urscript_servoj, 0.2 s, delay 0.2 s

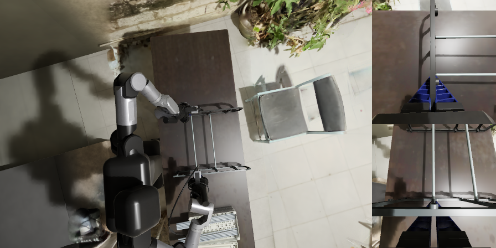R joints -56 -50 56 -113 -74 66 -113, 318 -20 126, 0 51 -86, 100 0 0, 11. L joints -58 106 -92 -133 28 35 5, 313 367 126, 50 0 -87, 1 -100 1, 9. Camera 277 219 1428, 0 6 -100, 100 -10 -1
servoj([-0.9759, -0.8706, 0.9725, -1.9647, -1.2892, 1.1511, -1.9646]) # right
rq_move(228) # right
servoj([-1.0063, 1.8533, -1.6116, -2.3268, 0.4887, 0.6062, 0.0916]) # left
rq_move(233) # left

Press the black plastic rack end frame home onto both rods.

servoj([-0.9663, -0.8464, 0.9883, -1.9269, -1.2823, 1.1336, -1.9961]) # right
rq_move(172) # right
servoj([-1.0138, 1.8382, -1.6057, -2.3383, 0.4958, 0.6380, 0.0939]) # left
rq_move(147) # left
